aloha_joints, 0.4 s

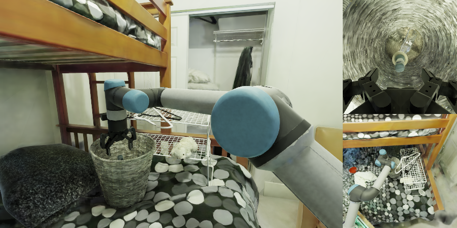R joints -163 -37 37 -97 -95 12, 790 354 250, 13 -5 -99, 8 -100 6, 84. Camera 87 526 556, 84 -51 -20, -52 -85 0
[-2.851, -0.648, 0.650, -1.687, -1.660, 0.206, 0.99]

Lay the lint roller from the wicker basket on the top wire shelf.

[-2.860, -0.502, 0.412, -1.483, -1.635, 0.211, 0.76]
